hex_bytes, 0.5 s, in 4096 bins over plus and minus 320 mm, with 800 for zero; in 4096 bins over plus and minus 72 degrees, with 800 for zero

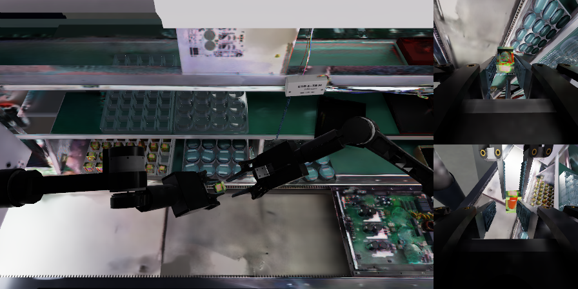R 51 724 314, -71 70 -6, -34 -26 90, 37. L -2 734 313, 44 80 41, -39 -24 89, 31. Camera 1016, 0 85 53, 100 0 0

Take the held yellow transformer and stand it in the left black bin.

80280281B8008008007147FB7CF7E48157FE839A86
